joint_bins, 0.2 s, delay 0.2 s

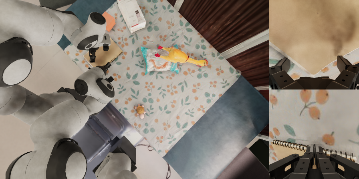R joints 92 37 -37 -133 -26 188 142, 345 234 28, 44 21 -88, -90 12 -42, 1. L joints 17 15 -2 -147 16 138 -9, 324 362 19, -41 7 -91, -54 -82 18, 85. Camera 332 -28 974, 4 5 -100, 73 -69 0

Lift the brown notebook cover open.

128 128 128 128 128 128 128 0 127 128 129 128 127 128 128 254
